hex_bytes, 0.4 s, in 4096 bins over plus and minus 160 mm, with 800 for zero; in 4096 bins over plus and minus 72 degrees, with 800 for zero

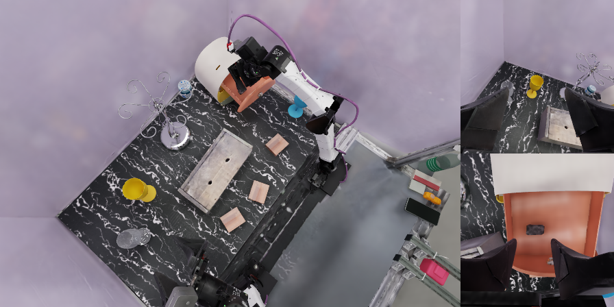R 64 804 532, -37 83 42, 75 0 66, 57. L -138 576 -82, -90 -2 43, 42 -26 87, 91. Camera 1056, 1 96 28, 100 -1 0

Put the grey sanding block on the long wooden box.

7437ED92A80876F7F55FE800800800800800800000
